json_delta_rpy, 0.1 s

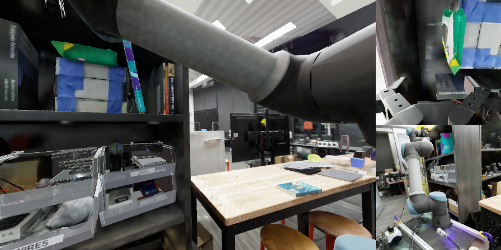R 306 594 759, 99 15 -3, -3 0 -100, 85. Camera -71 473 459, 89 -45 2, -45 -89 -1

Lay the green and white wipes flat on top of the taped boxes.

{"arm": {"position": {"x": 0.0, "y": 0.0, "z": -0.4}}}
